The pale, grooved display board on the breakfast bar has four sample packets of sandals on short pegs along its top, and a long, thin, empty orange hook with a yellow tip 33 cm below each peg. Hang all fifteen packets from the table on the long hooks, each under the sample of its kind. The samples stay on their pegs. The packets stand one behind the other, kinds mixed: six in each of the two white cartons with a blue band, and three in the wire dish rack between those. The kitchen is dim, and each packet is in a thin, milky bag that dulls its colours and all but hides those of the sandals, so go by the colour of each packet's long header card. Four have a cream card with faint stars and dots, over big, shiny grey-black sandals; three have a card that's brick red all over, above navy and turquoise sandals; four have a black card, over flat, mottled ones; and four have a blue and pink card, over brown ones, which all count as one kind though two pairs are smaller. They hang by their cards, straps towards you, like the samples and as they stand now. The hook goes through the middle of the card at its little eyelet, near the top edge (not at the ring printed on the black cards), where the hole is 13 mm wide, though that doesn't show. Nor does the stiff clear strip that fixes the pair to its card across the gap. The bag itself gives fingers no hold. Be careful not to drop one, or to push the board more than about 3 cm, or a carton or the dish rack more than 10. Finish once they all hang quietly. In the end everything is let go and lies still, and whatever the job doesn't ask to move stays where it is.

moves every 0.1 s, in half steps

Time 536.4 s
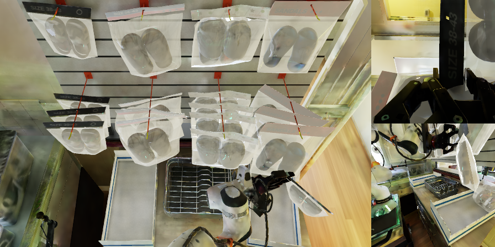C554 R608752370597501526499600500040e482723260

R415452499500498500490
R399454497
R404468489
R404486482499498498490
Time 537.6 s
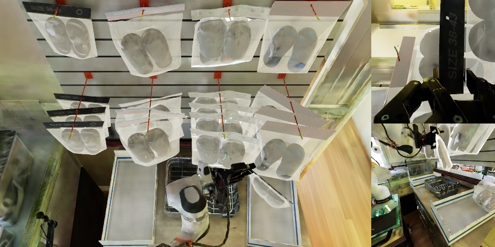C554 R568742373595501532499600501040e463730244

R426502480498504497490
R416502482
R433502483
R430502482499504498490
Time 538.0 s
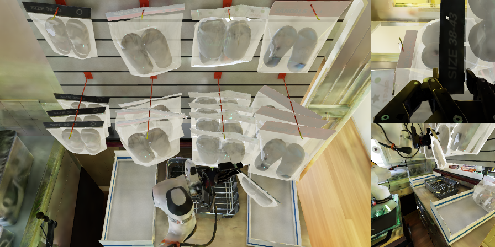C554 R556742374594501533499600500040e460733240

R427502485
R418502485
R432502486
R429498488500504496490
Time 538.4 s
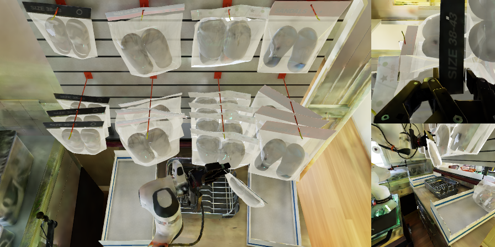C554 R544742373594501533499600500040e459735235

R428496491498502497490
R418496493
R434496492
R430494494
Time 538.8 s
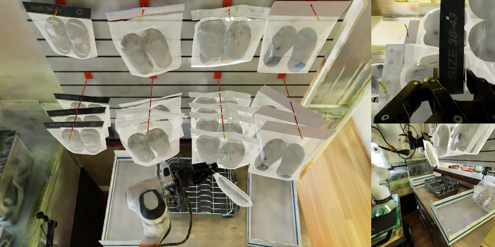C554 R532741373594500535500600500040e457736232

R429494495499504498490
R418494497
R434494496
R431494496500504500490
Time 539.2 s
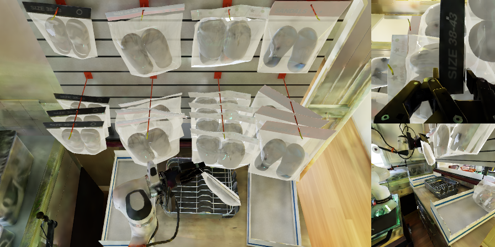C554 R520741374593500536500600500040e457737231

R427494496
R416494498499502498490
R432496497
R431496499
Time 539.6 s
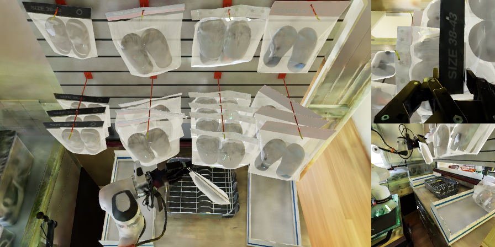C554 R508740374593499537500600501040e456738230

R430496497
R417496500
R434498501498504501490
R433498506
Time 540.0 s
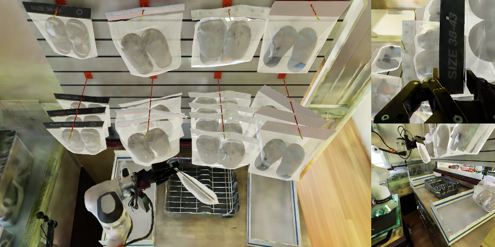C554 R496739374593499538501600501040e454739230

R432498507
R422498511497504502490
R438498510
R438496510
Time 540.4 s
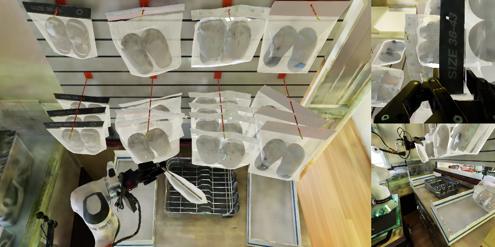C554 R484738374592499539501600501040e453740231

R434496511498504501490
R423496513
R439498512
R436498511498504504490
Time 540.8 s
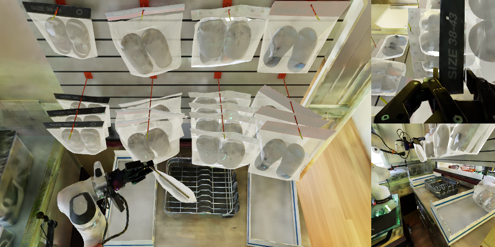C554 R472738375592498540501600501040e451741234

R432496512
R425494512
R438496510
R445496511498504501490
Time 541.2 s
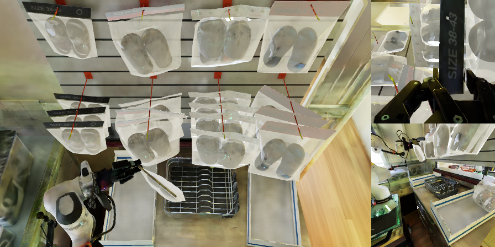C554 R460737375591499541501600501040e448742238

R456496509
R460496508
R467496507
R474496507
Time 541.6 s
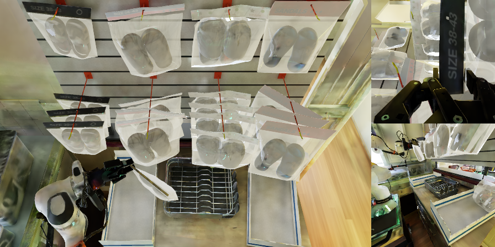C554 R453737376591499542500600500040e446743240

R480494506498506501490
R484496505500506500490
R486496504500506500490
R486496504500506500490
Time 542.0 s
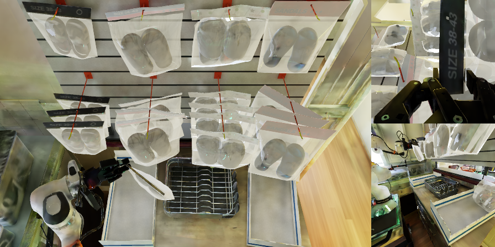C554 R450737376591500543500600500040e445744242

R488496503500506500490
R492496503500508500490
R497496502502508499490
R501496502501508497490
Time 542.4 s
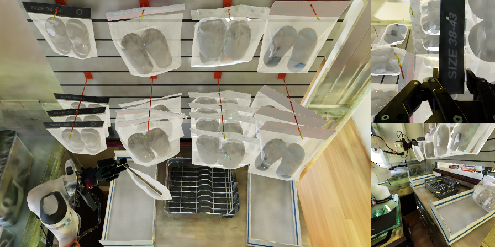C554 R448737377590501543499600500040e445744243

R504498502501508497490
R506498501501508497490
R506496501501508497490
R506496501501506497490
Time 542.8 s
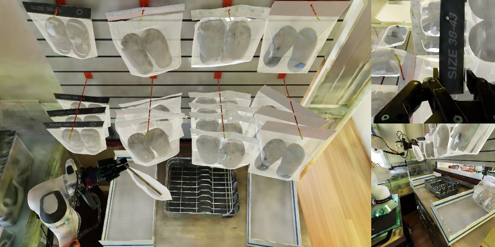C554 R448737377591500541500600500040e444745244

R503496501
hold
hold
R495494496501498502490e505496497
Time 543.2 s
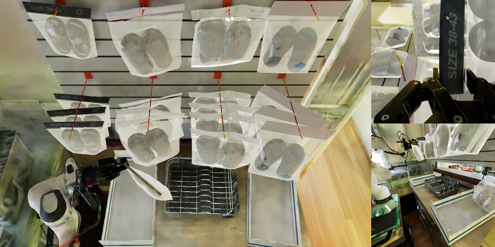C554 R448736377592499540501600500040e443746244

R487478491502494503490e515486490
R478456483503486505490e531472478
R469428472506478506490e553454467
R461404463506470506490e578436458
